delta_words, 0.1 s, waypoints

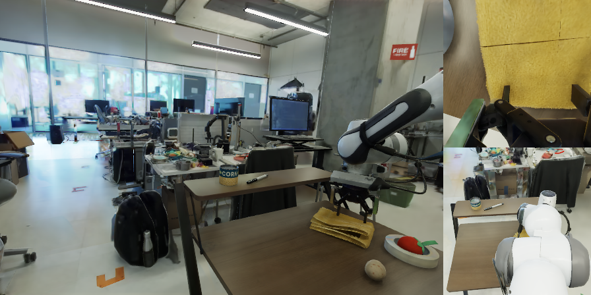R 478 357 708, 3 100 -2, -77 4 64, 78. Camera 371, 1 17 98, 100 -5 0

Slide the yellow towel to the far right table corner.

R right 2 up 3 away 14 tipaway 1 ccw 1 tipleft 2 close 1
